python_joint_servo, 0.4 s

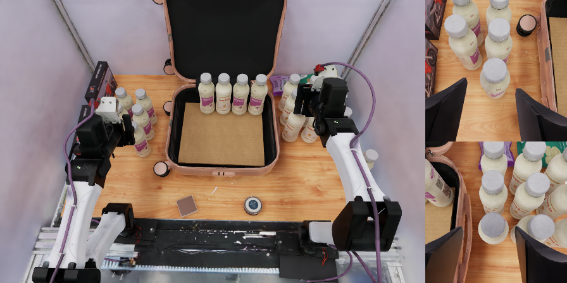R joints 4 76 66 -16 0 0, 412 -271 262, 90 8 -43, 9 -100 0, 59. L joints 3 38 44 -28 0 1, 264 322 247, 92 5 -39, 5 -100 -1, 57. Camera -189 -25 961, 51 6 -86, 10 -100 -2
right.servo_j([0.076, 1.318, 1.158, -0.279, -0.005, -0.008])
right.gripper.move(0.059)
left.servo_j([0.052, 0.666, 0.772, -0.494, -0.004, 0.013])
left.gripper.move(0.057)

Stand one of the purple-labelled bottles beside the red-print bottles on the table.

right.servo_j([0.273, 1.649, 1.624, -0.467, -0.001, -0.008])
right.gripper.move(0.058)
left.gripper.move(0.056)
